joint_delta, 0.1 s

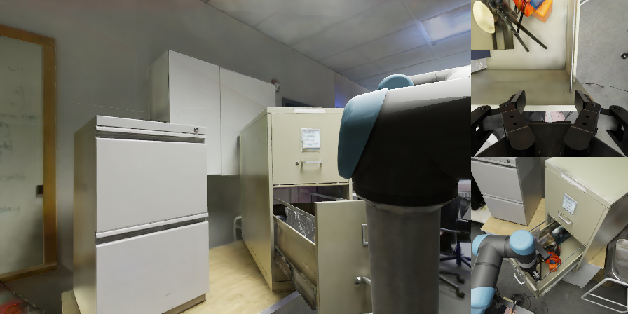R joints -250 -108 87 -69 -90 -43, 237 -269 464, 0 1 -100, -46 -89 -1, 63. Camera -27 518 539, 80 -59 3, -59 -80 -2

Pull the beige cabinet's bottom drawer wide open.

R500486542466500500458
